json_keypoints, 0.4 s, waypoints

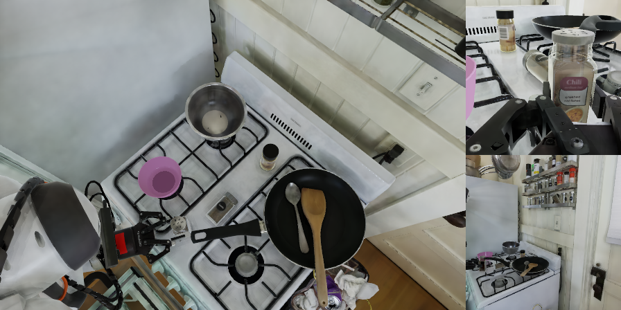R 247 225 73, 87 -48 -14, -48 -88 0, 42. Camera 265 33 902, 26 26 -93, 70 -72 -1
{"arm": {"points": [143.1, 282.3, 90.1, 262.2, 252.4, 72.9, 232.3, 197.9, 73.1]}}

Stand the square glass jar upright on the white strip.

{"arm": {"points": [142.6, 281.5, 94.5, 268.4, 264.1, 76.3, 224.9, 184.8, 76.5]}}
